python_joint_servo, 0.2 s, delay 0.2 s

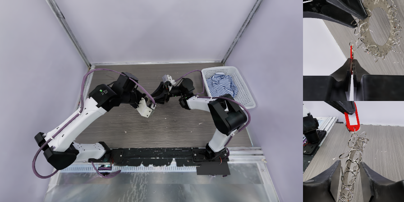R joints 28 103 51 65 -72 15, 273 29 210, -18 98 8, 98 19 -6, 32. L joints -44 74 83 -59 5 87, 256 86 274, 39 -50 -77, -60 50 -62, 4. Camera -112 15 856, 49 2 -87, 0 -100 -3
right.servo_j([0.493, 1.797, 0.882, 1.136, -1.248, 0.270])
right.gripper.move(0.032)
left.servo_j([-0.768, 1.298, 1.442, -1.034, 0.084, 1.511])
left.gripper.move(0.004)

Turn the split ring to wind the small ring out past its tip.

right.servo_j([0.506, 1.812, 0.769, 1.439, -1.086, 0.356])
left.servo_j([-0.767, 1.346, 1.491, -1.053, 0.073, 1.239])
left.gripper.move(0.000)
